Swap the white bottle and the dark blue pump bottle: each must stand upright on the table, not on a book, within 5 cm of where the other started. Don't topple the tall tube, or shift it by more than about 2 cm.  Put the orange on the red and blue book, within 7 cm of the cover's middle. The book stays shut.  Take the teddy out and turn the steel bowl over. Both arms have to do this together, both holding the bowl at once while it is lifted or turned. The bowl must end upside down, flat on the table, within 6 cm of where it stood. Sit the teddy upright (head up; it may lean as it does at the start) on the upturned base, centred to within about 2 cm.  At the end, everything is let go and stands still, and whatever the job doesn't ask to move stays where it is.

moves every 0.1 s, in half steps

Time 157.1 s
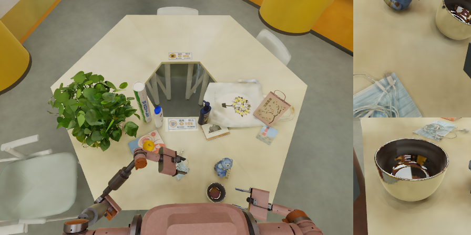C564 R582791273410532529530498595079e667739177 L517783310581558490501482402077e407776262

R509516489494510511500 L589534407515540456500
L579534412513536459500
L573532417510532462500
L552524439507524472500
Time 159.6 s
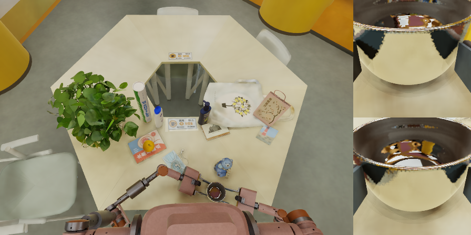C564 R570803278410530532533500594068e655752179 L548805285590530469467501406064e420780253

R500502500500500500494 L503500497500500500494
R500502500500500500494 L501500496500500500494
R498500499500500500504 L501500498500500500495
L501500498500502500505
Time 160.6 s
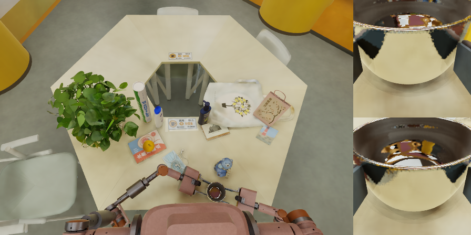C564 R570803277410530532533500594068e656752179 L548805285590530468467501406062e420780254

R500476500489500507500 L501474496487500500500
R500464500481500513500 L503464497476500501500
R499456502469500522500 L503454500462498502500
R499454502463502527504 L503450500452498502500
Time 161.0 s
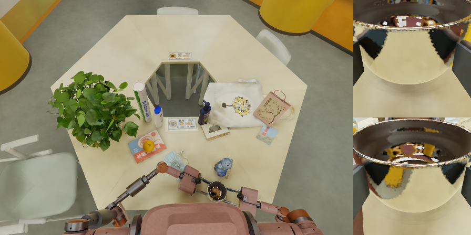C564 R570796277407525528533522592065e659751181 L548798285590525464468479408061e421779255

R497456500458504530500 L503452500446496503500
R497458500452504533500 L503454500441494503500e495494519
R497466500447506537500e487510500 L504462498437492505500e491496511
R496472499444510537500e475510490 L504470498432490507500
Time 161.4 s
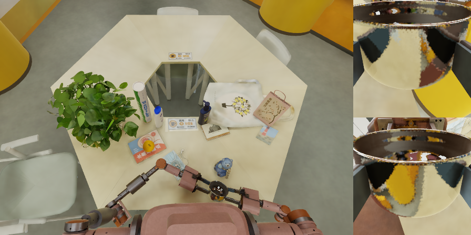C564 R570788278404510527527563573063e659752183 L548790284591511461475438426061e421779257

R497484500440514536500 L503484497428486509500
R497494497436516538500 L504492498426484512500
R495500496432518535500 L504496498425482513500e478510469
R494500495431518534500 L504498498425480516500e470508468
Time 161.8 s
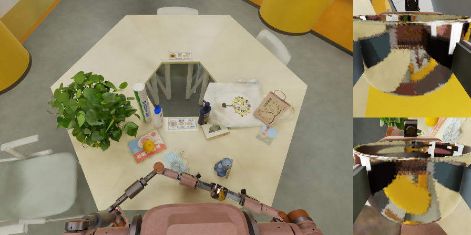C564 R570787279408501538513595529063e655751178 L549788285596500471491405470060e418781250

R494498495428520531500e473478457 L501500496425480522500
R497496495426522530500e477468453 L499500494427480523500
R497496495429522524500 L499500492430480526500
R497496495425520522500 L498500490429480530500
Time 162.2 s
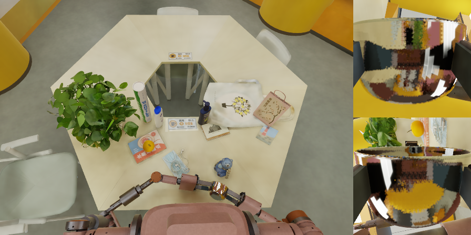C564 R570788278415508552492596472062e655744171 L549789286599507488510404527060e411782244

R498494493426518517500 L498498490434482534500e491506470
R496494492426516515500e552450499 L499496489435484535500e525510453
R498504493430514513500e571460527 L501504496440484536500
R497512495433512510500 L501512496441486537500
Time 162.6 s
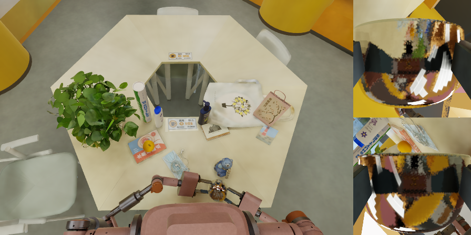C564 R570789278421529555474565428062e668734175 L548790285596528493524435572060e414783240

R497524495435508507500 L501524496445492535500e559502497
R499530494439504505500 L504530495448494532500e560498512
R499538494443500503500 L504536498451496532500
R501544496449498502500e579482665 L504540495455498530500
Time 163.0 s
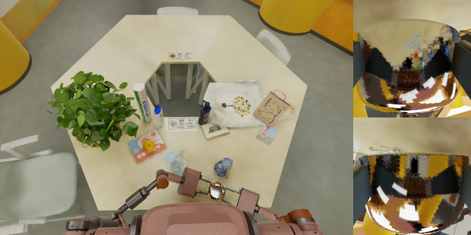C564 R570796277422546542465523409061e692730205 L547798285587547483531476592059e424783243

R504548495456496500500e528502592 L505540497461500525500
R503552503457496499500e502524548 L504540498465502523500
R503550505474498497500 L504536501480502512500e501490542
R502538507 L504532501495500503500e484494526
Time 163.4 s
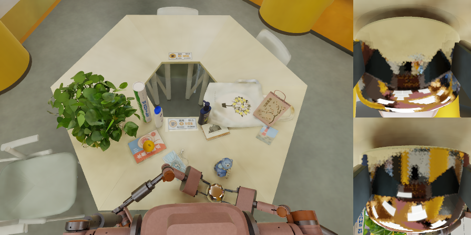C564 R570805277421554529466502406061e694733215 L548807285580554473533499594059e429781250

R497524503 L501524498
R499516502 L501516496
R497506500 L503506497
hold
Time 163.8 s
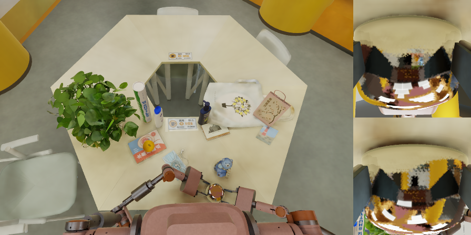C564 R571809277422555529466502406061e693734215 L548809285580553473533499594059e428781251

R497498500
R497496500
R497496500
R497498500
R497496500
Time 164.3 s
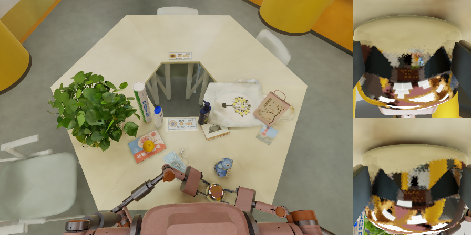C564 R571809277421555529466502406061e693734215 L548809285580553473533499594059e428781251

R497496500
R497498500
R497498500
R497496500
R496496502
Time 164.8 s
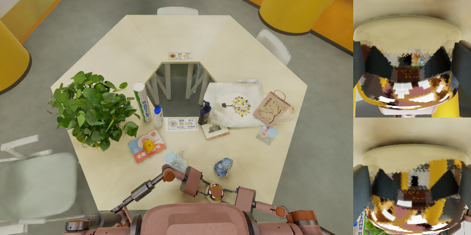C564 R571809277421555529466501406061e693734215 L548809285580553473533499594059e428781251

R496498499
R496498499
R497496500
R497496500499500502517 L500502497500500500519
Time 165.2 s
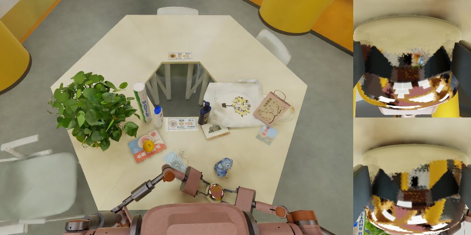C564 R570808277421554529466501406067e693734215 L548809284580553473533499594066e427781251

R497496500499498502517 L498502499500500500519
R511486496500498500505 L483488505500500500505
R525478492 L470478512e468496520
R542460493498498499500 L452460518e456494526
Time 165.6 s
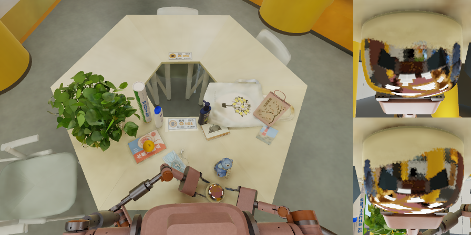C564 R573804277421554528467501406078e695730215 L545806285580553472533500594078e424780253

R555446493497496497500 L438448522
R553436527490482487500 L437434523
R547432559484470479500 L439426525
R539432594491468467500e492546589 L452438520
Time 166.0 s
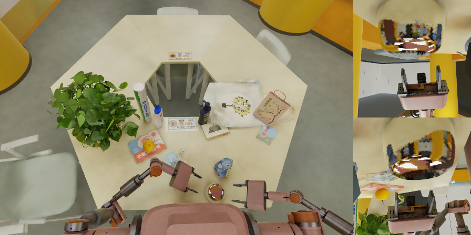C564 R582792282424564510480492402078e699722226 L533792289580553472533500594078e416779257

R533432612490476458500e464598620 L465454515
R519442622498492449500 L482476509
R504450622500508446500 L495494503
R495460604503512448500
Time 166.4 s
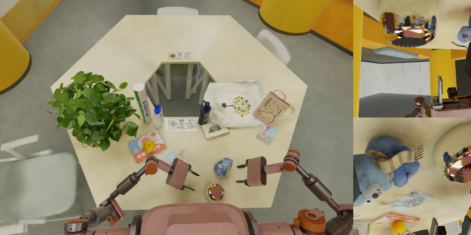C564 R587782305453588505475492403078e686741256 L529788291580553472533499594078e413778259

R490464595505516453500e370568678 Le488494511
R491478565503512464500e356586613 Le487494513
R486482540502508478500
R488490518499504492500
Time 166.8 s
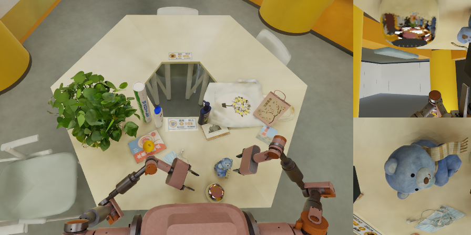C564 R585778317475596510467501406078e664754279 L529788291580553472533499594078e412777260

R492496504
hold
hold
hold
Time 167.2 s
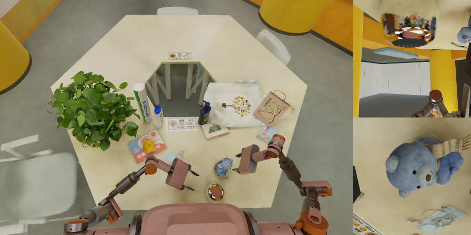C564 R585778317476597510467501406078e661755280 L529788291580553472533499594078e412777260

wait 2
R492514504500496500500
R482530509500494500500
R472548516500492500500e457542480
R465564515500490500500e443554474
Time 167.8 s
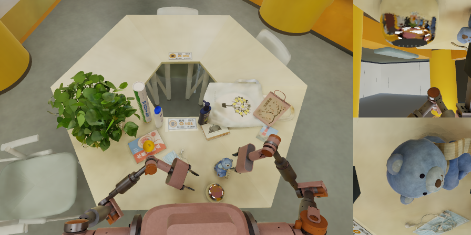C564 R582785320476597509472502404078e657759278 L529788291580553472533499594078e411777260

R468560510
R475552505499496502500
R485546503498498499495e470530473
R489540501498500499495e466534469
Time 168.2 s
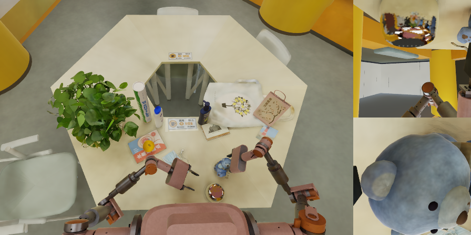C564 R577796322476597508475501403075e652765274 L529788291580553472533499594078e411777260

R491524498499500502492
R497508497500500500492
R500502500500500500492
R500500500500500500492e491506495
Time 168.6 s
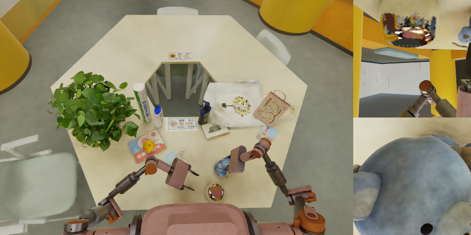C564 R577798321475597508474501403064e649768272 L529788291580553472533499594078e411777260

R500500500500500500492e491506495
R498500499500500500492
R500500500500500500492
R500500500500500500492
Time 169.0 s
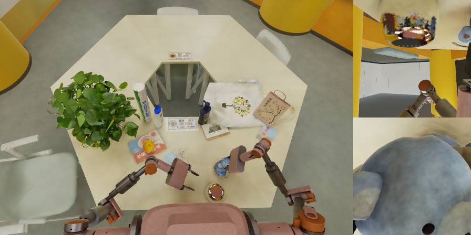C564 R576798322475597508474501403057e649768271 L529788291580553472533499594078e411777260

R500500500500500500492
R500500500500500500495
R500500500500500500495
R500500500500500500506
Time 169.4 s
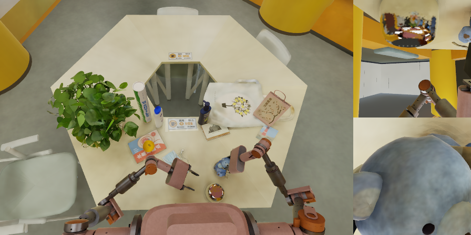C564 R576798322475597508474501403057e648768271 L529788291580553472533499594078e411777260

R500484500
R500466500
R500442500
R499424502e451500535
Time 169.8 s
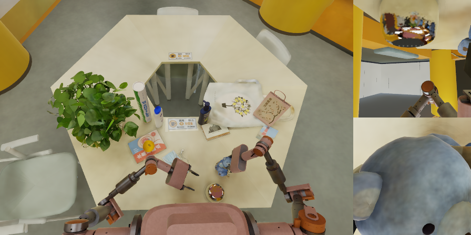C564 R577790321476597506474500403057e646767275 L529788291580553472533499594078e411777260

R492420494502496501500e437504536
R485420483502492501500
R470444452503478503500
R458468425503466503500e440518498
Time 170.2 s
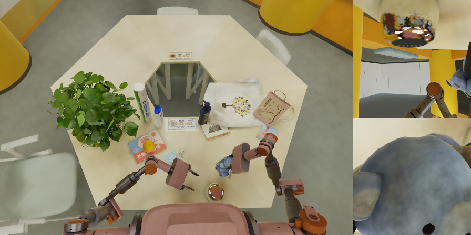C564 R573776314474597505485501401057e635767282 L529788291580553472533499594078e411777260

R454486408502460501500e430528484
R446494399500458503500
R452496407499460502500
R461498414498462499500
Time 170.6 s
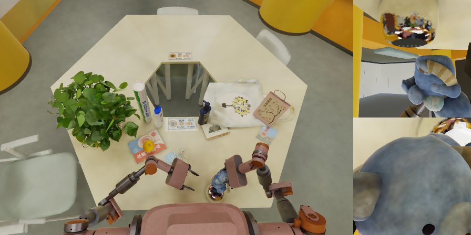C564 R563774295473596498514501401057e624771279 L529788291580553472533499594078e411777260

R473514442500474497500
R482526462498484499500
R491532480498492499500
R498534493
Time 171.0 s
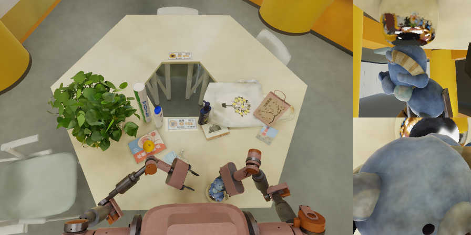C564 R560779288474596494526501403057e622773276 L529788291580553472533499594078e411777260

R501522498
R501506498
hold
hold
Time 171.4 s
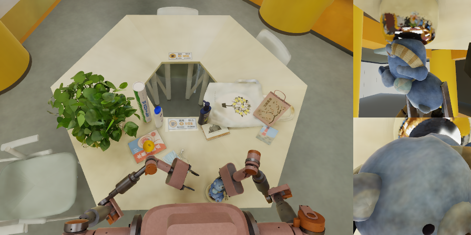C564 R560781287475597494526501403057e624774274 L529788291580553472533499594078e411777260

R500500500500500500522
R500500500500500500522
R503488500500500500507
R506474502
